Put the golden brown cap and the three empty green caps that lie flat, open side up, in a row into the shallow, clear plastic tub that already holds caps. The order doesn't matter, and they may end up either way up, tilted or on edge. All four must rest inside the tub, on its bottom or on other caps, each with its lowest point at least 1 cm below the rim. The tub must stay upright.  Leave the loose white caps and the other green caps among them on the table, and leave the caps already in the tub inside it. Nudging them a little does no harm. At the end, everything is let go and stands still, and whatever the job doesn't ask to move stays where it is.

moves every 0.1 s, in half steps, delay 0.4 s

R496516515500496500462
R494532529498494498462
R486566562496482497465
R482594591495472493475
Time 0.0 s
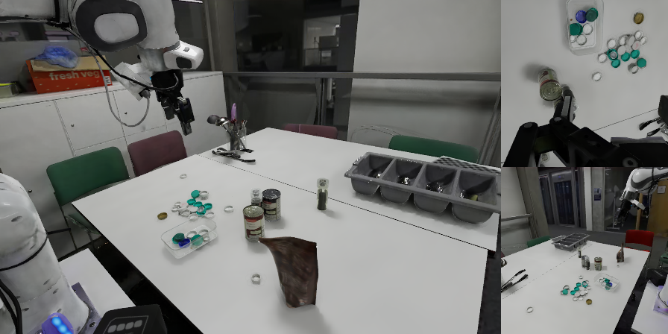C524 R448541423496593536438469572087e350482333

R477620614493460491484
R475634627493454491494
R475640630491446491500
R477640630490442489500
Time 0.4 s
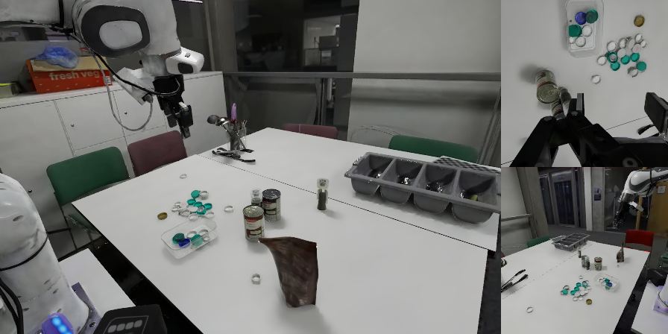C524 R446547428495594534434471569055e353480335

R479640632490440489500
R481638632488438487500
R484636633488434487500
R486636637488434487500
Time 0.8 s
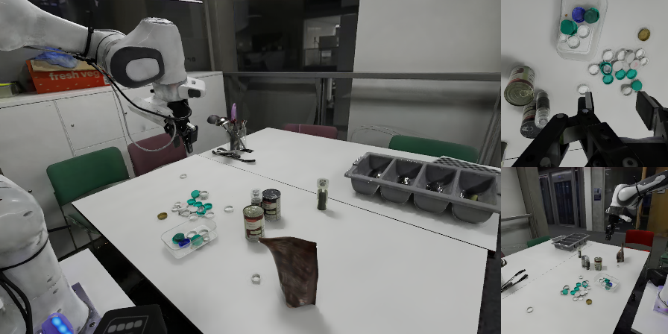C524 R441567445492596526417479552049e363477346

R488638639488434487500
R490640639488434487500
R492642638488434487500
R494644638486436488500
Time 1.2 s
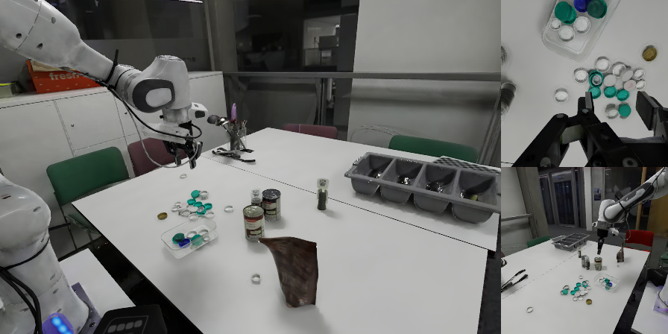C524 R436588462491598517404487524049e374476364

R496648636488440487500
R496650634488442487500
R498644621490450489500
R499634611493458491500
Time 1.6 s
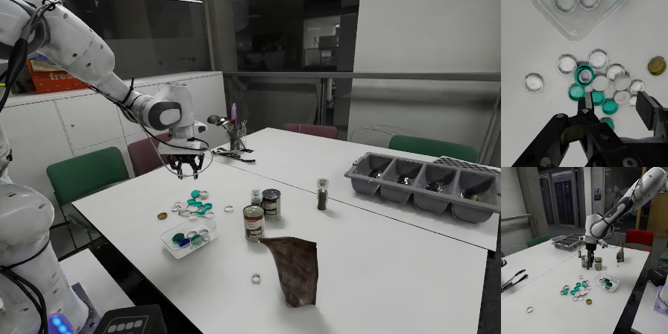C524 R431608480492599508400493494049e383482387

R505608586495470493500
R509586565499480494500
R512550543501488496500
R512524529502492498500
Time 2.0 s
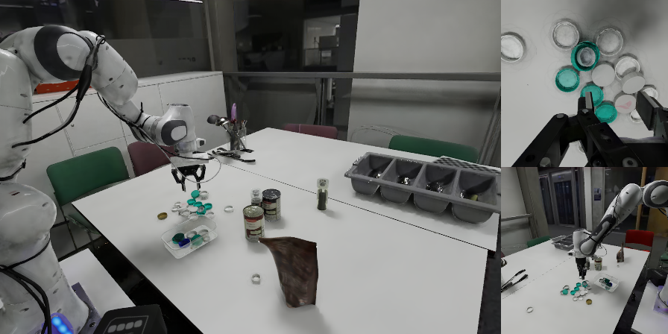C524 R428629495496600500405496470049e389493407

R511504521502494498500
R508496517502494498500
R508494511502494498500
R505498507500494498500
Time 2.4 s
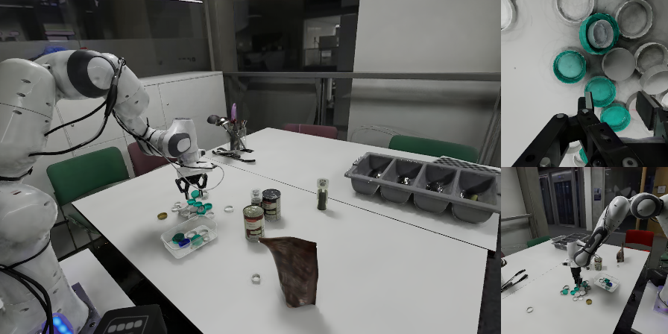C524 R428641501497600499407497464049e391502416

R505500505
R503502504
hold
hold
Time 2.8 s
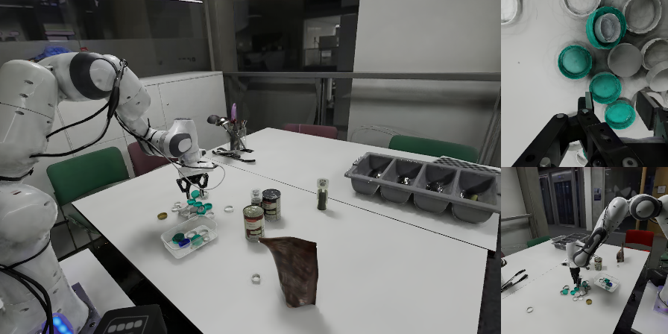C524 R429640503498600499407498462049e391503417

hold
hold
hold
hold
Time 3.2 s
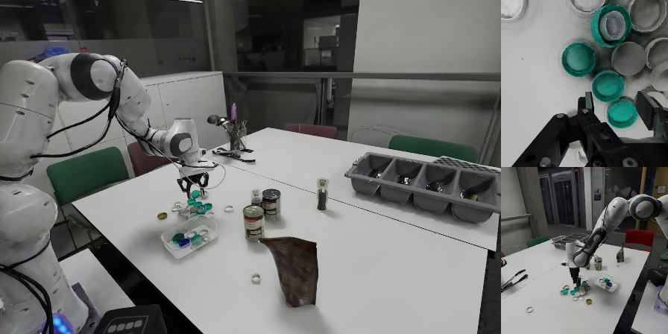C524 R429640503498600499408498461049e391503417

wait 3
R500514498
R502526498
R502536498
R502538500
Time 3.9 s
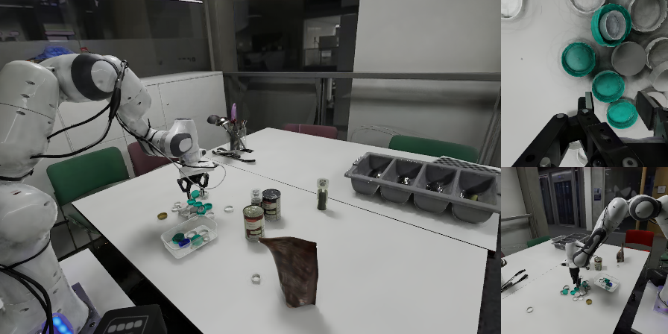C524 R429640503498600499408498461049e392504418

R503534506
R505530509
R505526509506500499500
R505524509506500497500
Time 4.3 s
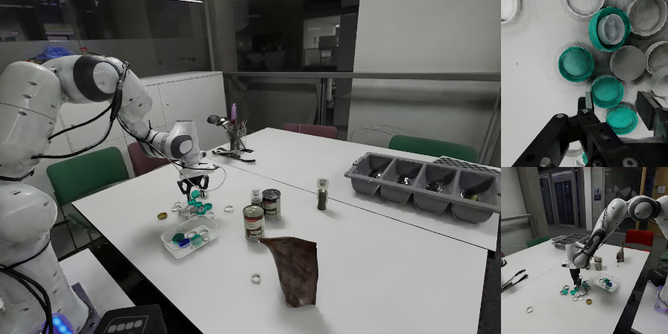C524 R429644502497600497408496461049e392505418

R505524509506500497500
R505520509506500497500
R505514509506500497500
R503508510506500497500
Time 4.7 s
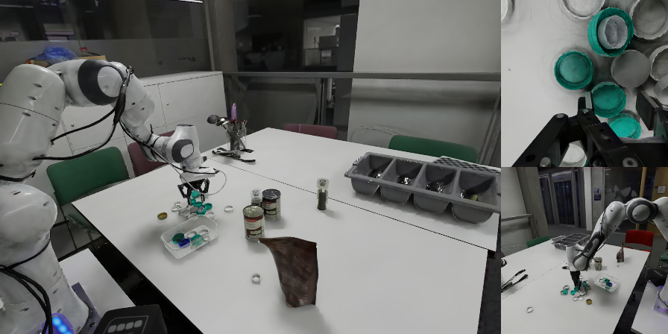C524 R429647502497600497408496461049e393507420

R503504510506500499500
R503504510506500499500
R503504510506500499500
R503504508
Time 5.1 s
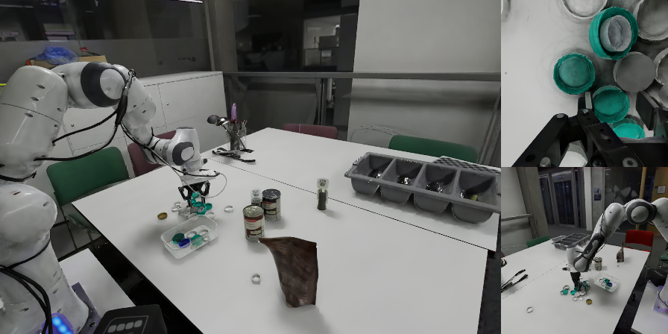C524 R429649502497600497408496461049e394508421

R501504504
hold
hold
hold
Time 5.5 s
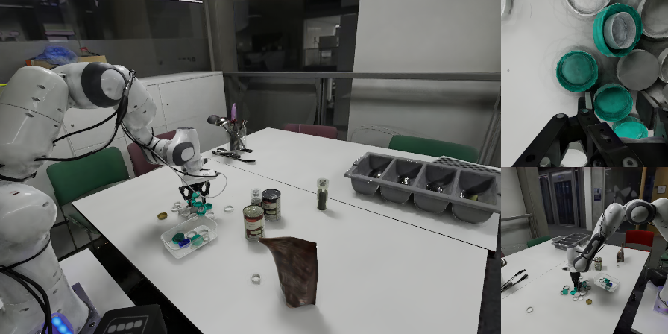C524 R430650503498600499408497461049e394508421

hold
hold
hold
hold
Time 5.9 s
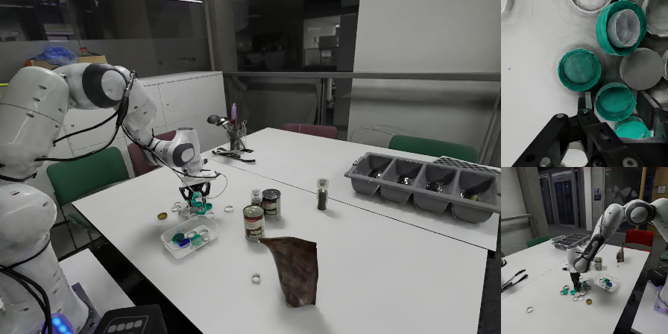C524 R430650503498600500408498461049e394509421

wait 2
R498498498500500500460
R500496498500500500460
R500496498500500500460
R500496498500500500461
R500474498500500500461
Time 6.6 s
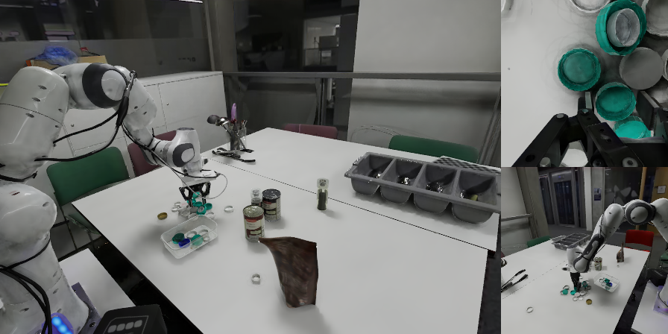C524 R430650503498600500408498461047e394509421

R500454498500500500461
R500424484
R499398466
R498396413
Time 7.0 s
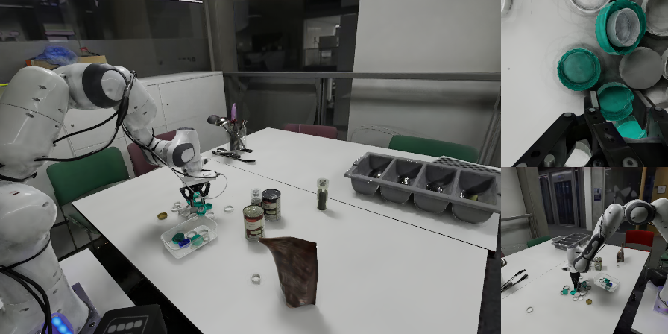C524 R430650503498600500408498461038e394508420

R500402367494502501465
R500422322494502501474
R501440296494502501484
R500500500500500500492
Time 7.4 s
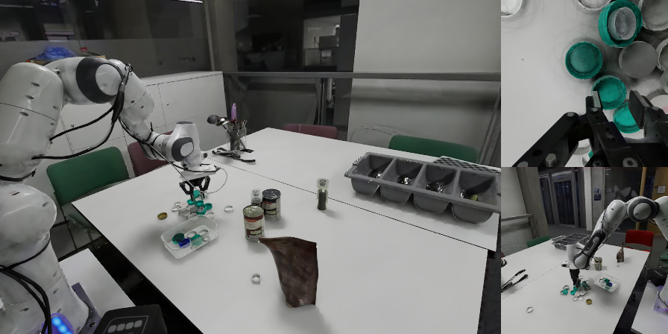C524 R431640503498600502408499461025e393502415

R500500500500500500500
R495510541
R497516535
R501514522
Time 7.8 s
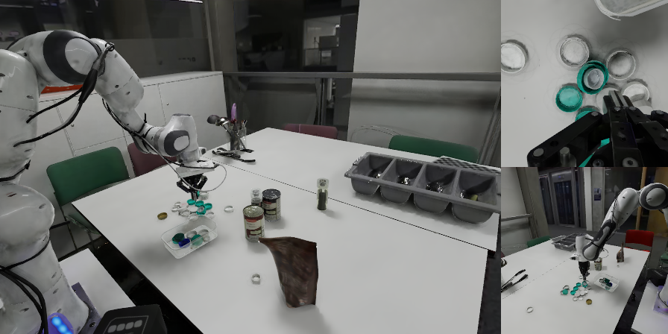C524 R433631481497600500407497462000e391492405

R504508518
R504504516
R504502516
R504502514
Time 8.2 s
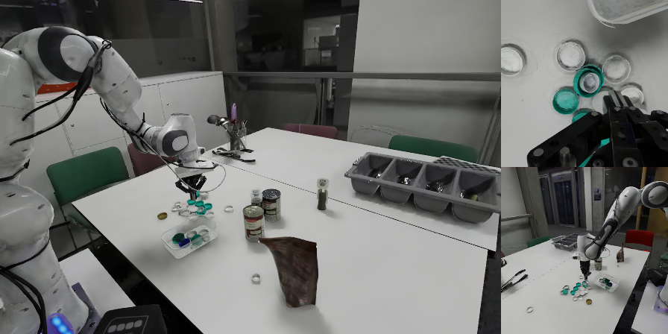C524 R431632485497600500408497461000e391491404

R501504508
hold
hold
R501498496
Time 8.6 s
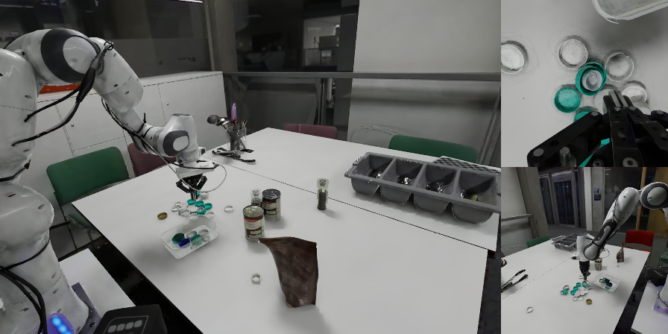C524 R432632486497600501408498461000e391492405

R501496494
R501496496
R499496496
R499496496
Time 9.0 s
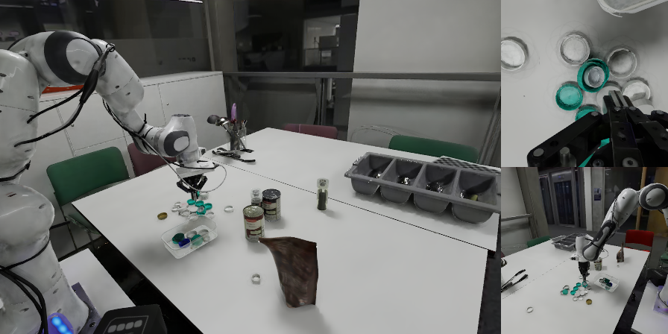C524 R432633487497600501408498462000e391493406

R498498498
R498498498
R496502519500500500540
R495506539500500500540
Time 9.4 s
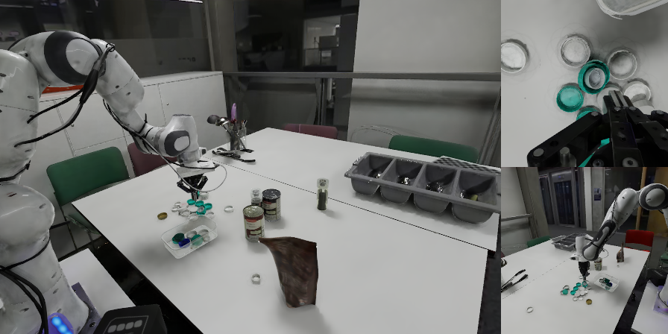C524 R432633487497600500408497462000e391493406

R494518573500498498540
R495534602500498498538
R497546597498498498529
R501556583498498498520
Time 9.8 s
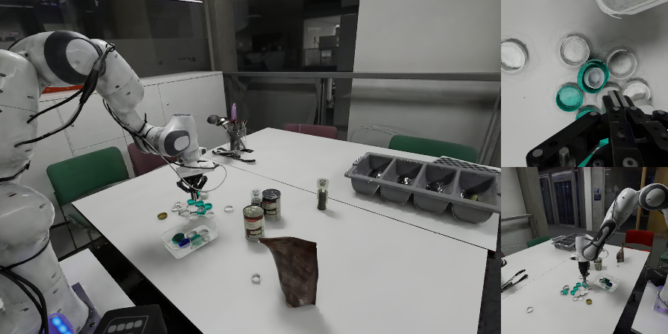C524 R432632488497600500408497462011e391494407

R507548552498498498511
R512534529
R512520515
R511508509
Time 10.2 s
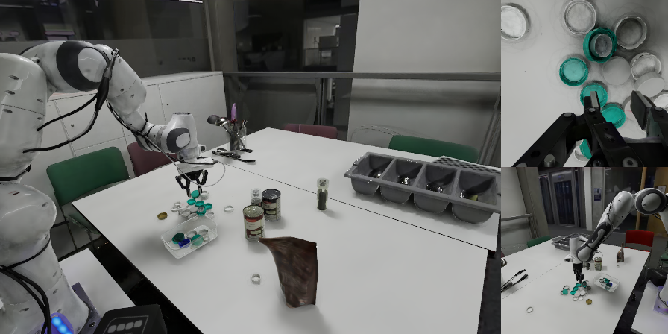C524 R429635500497600500408498462048e391498412

R511504505
R508504501
R506506499
R504506497
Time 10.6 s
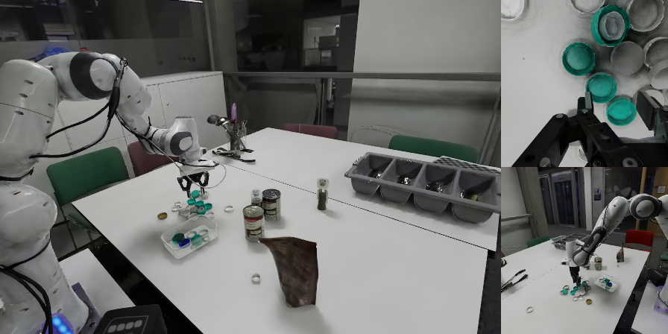C524 R430639504497600500408497461050e392503417

R502504498
hold
hold
R496498503
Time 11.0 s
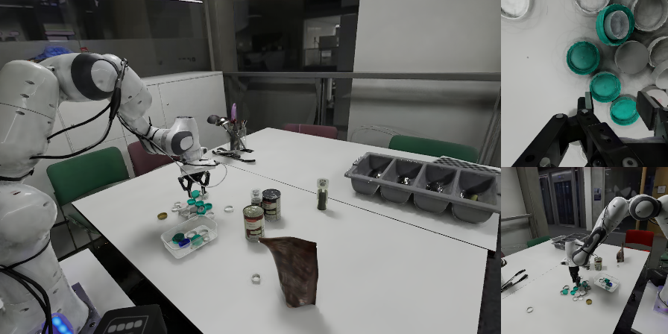C524 R431639504498600499408498461050e392503417

R496498503
hold
hold
hold
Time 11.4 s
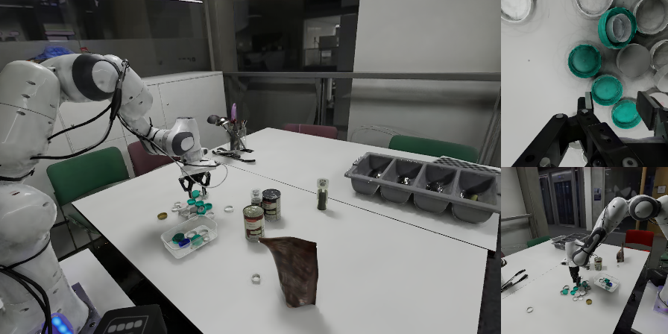C524 R431639504498600499408498461050e393504417

hold
R500516500
R500530502
R500540502
R503542506
R505538507
R505532509
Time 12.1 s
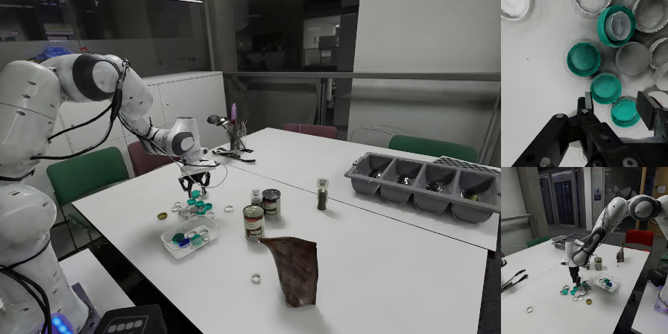C524 R431640504498600499408497461050e393504418

R506528511
R506526511
R504526512
R503522510
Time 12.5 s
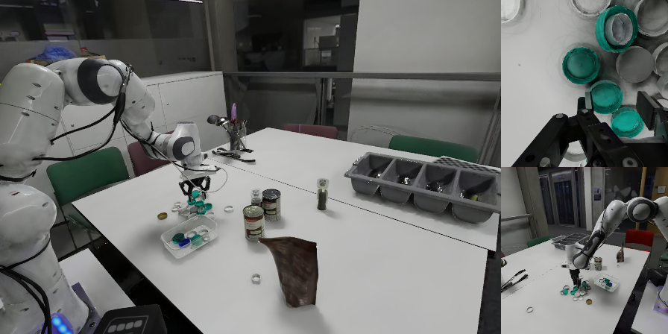C524 R430645503497600498408497461050e394507419

R503518510
R505512507
R505508507
R505504507
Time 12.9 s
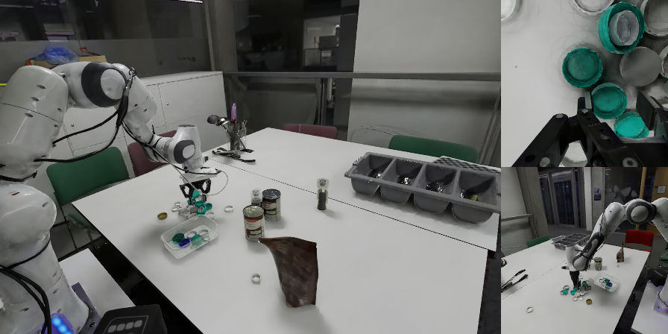C524 R430648503497600498408497461050e394508420

R503504508
R503504508
R503506506
R503504504
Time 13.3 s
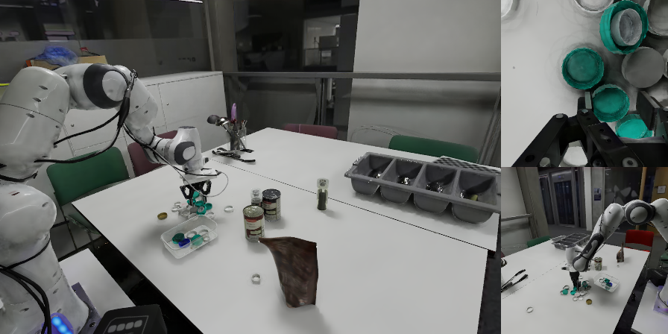C524 R431649503497600498408497461050e394509421

R500504502
hold
hold
hold
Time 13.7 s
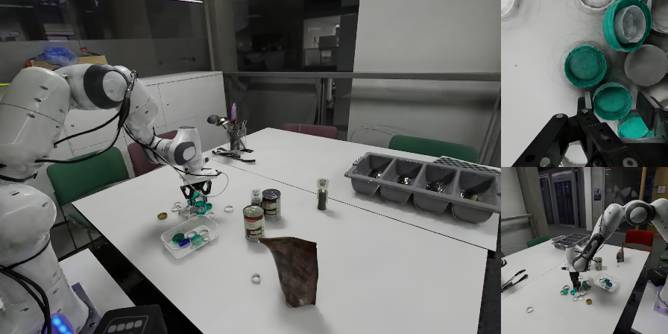C524 R431650504498600499408498461050e395509421

hold
R500498498502500500460
R500496498500500500460
R500496498500500500460
R497496496500500500461
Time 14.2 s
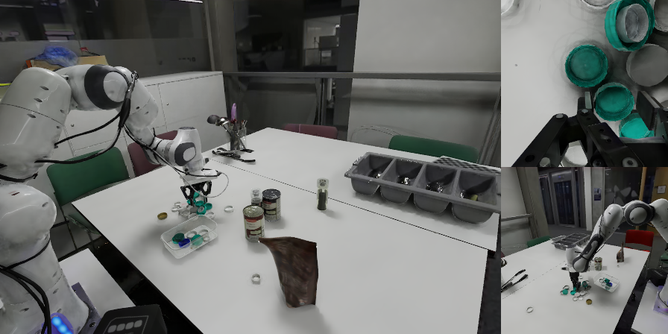C524 R431650504498600499408498461050e395510421

R497476496500500500461
R497454496500500500461
R500422482
R497396464
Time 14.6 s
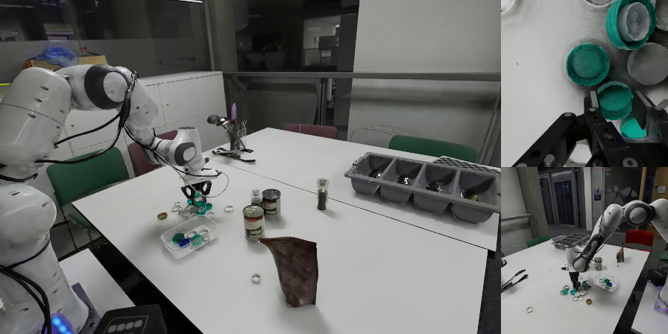C524 R431650505498600500408498461038e395509421

R496392408
R494398353496502503490
R492418307494502503490
R491434279
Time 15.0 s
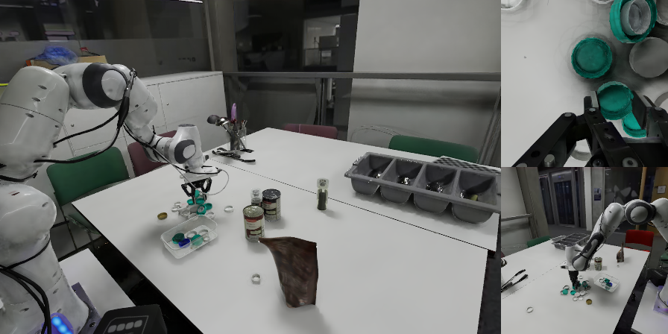C524 R432644507499600502408500461038e394506418

R489450271
R488462272
R486482288
R486498304
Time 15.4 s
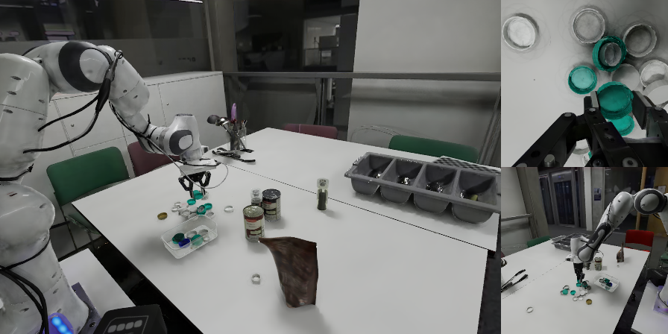C524 R434633489498600500407498464038e392495407

R485524355
R485546401504498499490
R484552444
R488554471
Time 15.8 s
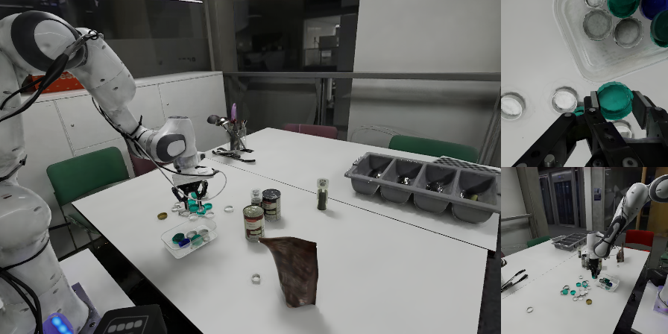C524 R435631461498600499407498464038e389485394

R494538485
R497522490
R497508494
R497500496
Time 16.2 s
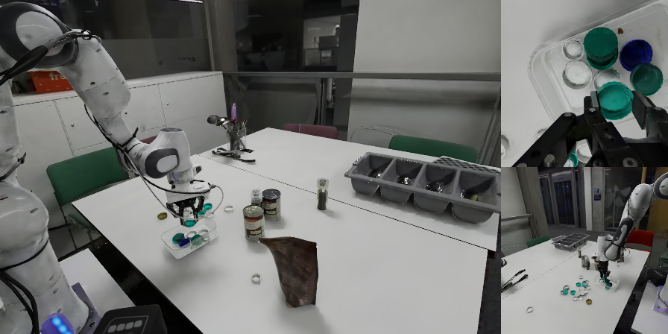C524 R433638449499600500407499464038e389484391

R497496496
R497496496
R497496496
R497496496
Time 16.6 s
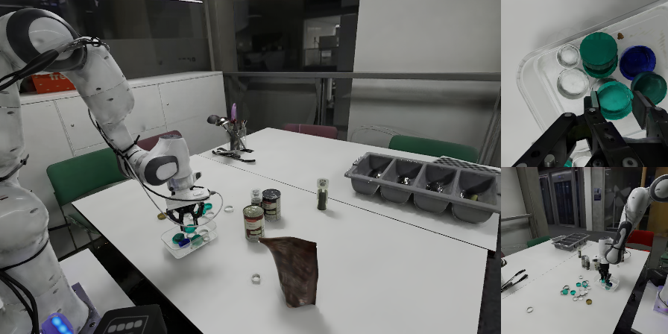C524 R433641449499600499407499463038e391485393

R497496496
R497496496
R497496496
R497496496
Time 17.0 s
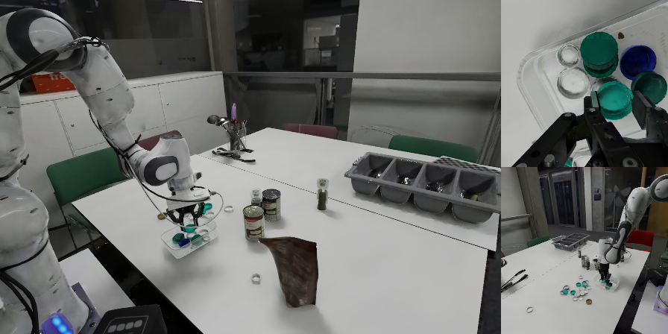C524 R433641449498600500407499463038e391485393

R497496496
R497498496
hold
hold
hold
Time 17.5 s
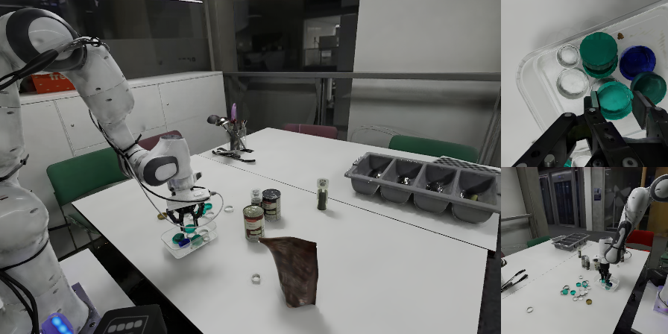C524 R433641448498600500407499463038e391485393

hold
hold
R500498502500500500514
R500498502500500500511
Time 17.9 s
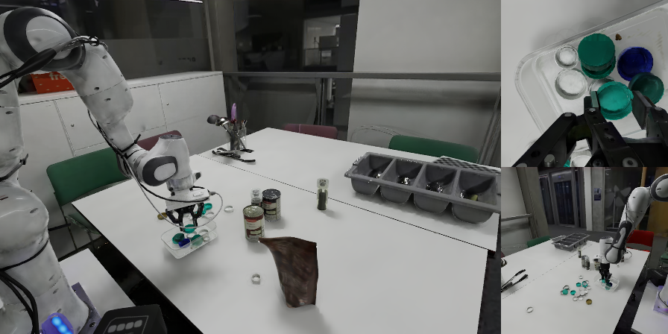C524 R433641448498600501407499463038e390485392

R502480502500500500511
R500462500498500500506
R502440518498508500500
R504426530496514503500
R512434573496534503500
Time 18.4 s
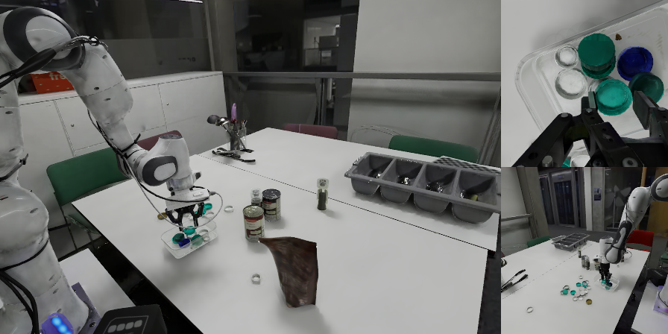C524 R433640448499600501407499463050e390484391

R519450614496550501500
R526476646494566501500
R530502661492574503500
R536530667490578503500
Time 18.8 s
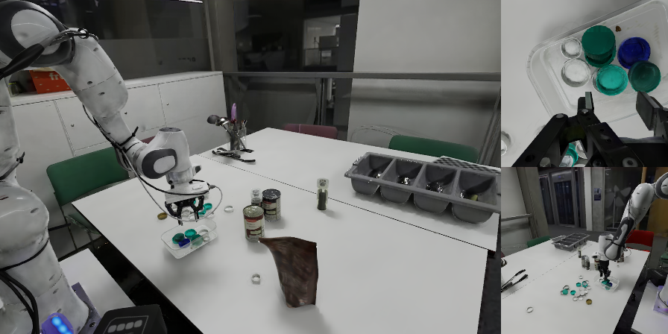C524 R433632452498600503405499468049e388483389

R543550670488580504500
R543568656488572504500
R539578642490562503500
R534582602490542501500
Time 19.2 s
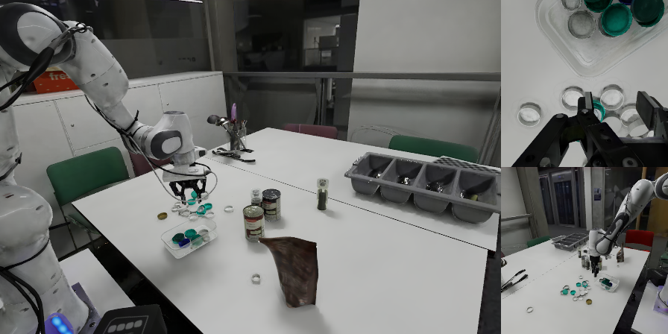C524 R435625473499600505400499501049e387486395

R527582569490528501500
R521562538490516501500
R515542520492512501500
R512526511492508501500
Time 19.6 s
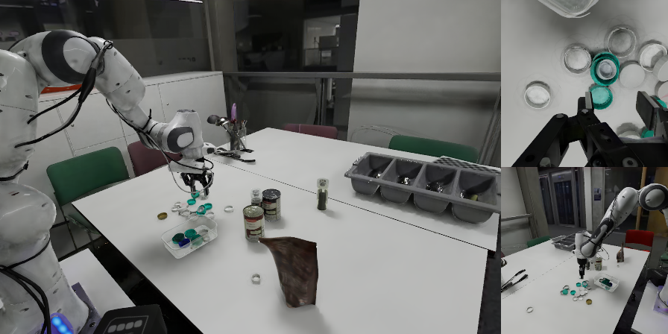C524 R439632494499600505405497531049e391495408

R507516505492506501500
R504514501492506501500
R504516501492506501500
R504516501494504501500
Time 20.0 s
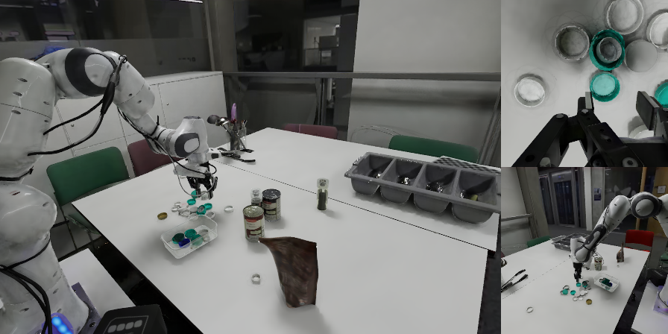C524 R441638498499600504406497535049e393501415

R504514501
R502510502
R502504500
hold
